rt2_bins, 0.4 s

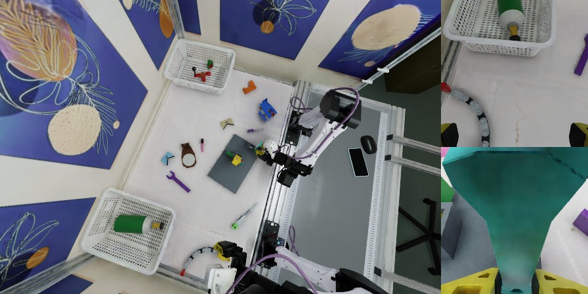R 171 -104 75, 85 -23 -47, -27 -96 0, 17. L 243 338 293, 76 11 -64, 14 -99 -1, 70. Camera 293 115 847, 8 -22 -97, -95 -31 -1

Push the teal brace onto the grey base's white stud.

0 128 128 128 128 128 128 255 141 103 128 138 142 81 70
